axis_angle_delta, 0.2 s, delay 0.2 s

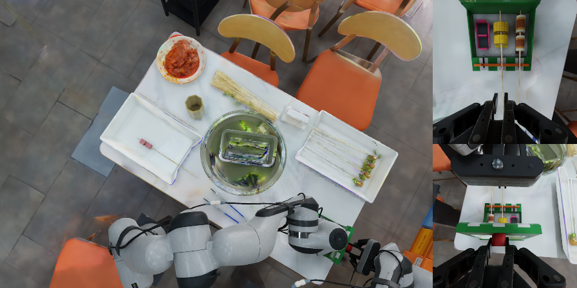R 419 -422 187, -3 43 -90, 100 9 1, 27. L 406 -227 113, -2 9 -100, -100 -6 1, 16. Camera 352 144 1475, 12 8 -99, 52 -85 0

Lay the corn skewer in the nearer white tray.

right position: 0.2 0.3 -0.2; rotation: -0.29 0.11 -0.95 0.7; gripper: 2.6
left position: 0.1 -0.7 -1.1; rotation: 0.09 -0.92 0.39 0.9; gripper: 1.6
